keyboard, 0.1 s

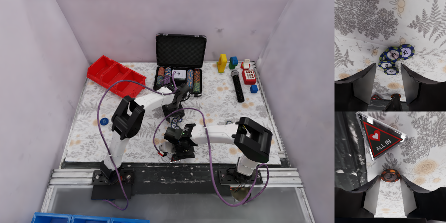R 85 919 300, -10 100 -1, -15 0 99, 38. L 17 894 487, -5 98 19, 96 0 26, 50. Camera 935, -2 86 51, 100 2 0

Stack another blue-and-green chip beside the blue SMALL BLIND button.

R> r1 x11
